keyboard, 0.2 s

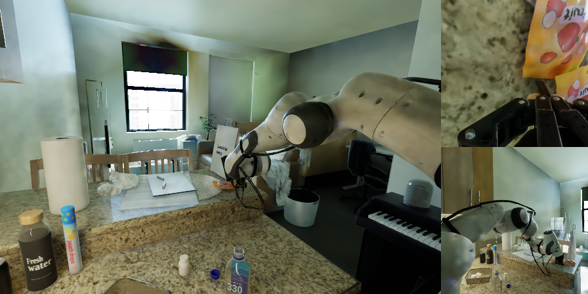R 99 408 1044, -12 84 52, -22 -54 81, 0. Camera 539, 1 19 98, 100 -3 0

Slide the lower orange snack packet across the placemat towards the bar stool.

> w2 e1 x1
